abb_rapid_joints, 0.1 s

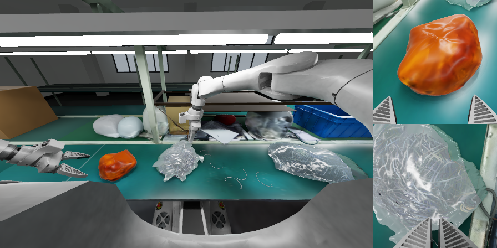R joints 18 -17 -112 -76 39 -39 60, 319 1 129, 4 14 -99, 98 18 7, 10. L joints 120 79 -31 -61 -27 -14 -76, 146 582 98, 41 -41 -82, -85 -50 -18, 119. Base. Camera -245 25 580, 87 0 -49, 0 -100 -1
T_ROB_R: MoveAbsJ [17.6,-16.8,-112.4,-76.1,39.2,-38.8,59.7], vmax, fine, tool0;
T_ROB_R: g_MoveTo 10.3;
T_ROB_L: MoveAbsJ [120.2,78.8,-30.9,-60.6,-27.1,-14.3,-76.1], vmax, fine, tool0;
T_ROB_L: g_MoveTo 119.4;
Set_base [0.0,0.0,0.0];

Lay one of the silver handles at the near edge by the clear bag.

T_ROB_R: MoveAbsJ [18.1,-17.0,-114.2,-73.7,37.3,-35.9,62.7], vmax, fine, tool0;
T_ROB_R: g_MoveTo 11.0;
T_ROB_L: g_MoveTo 118.9;
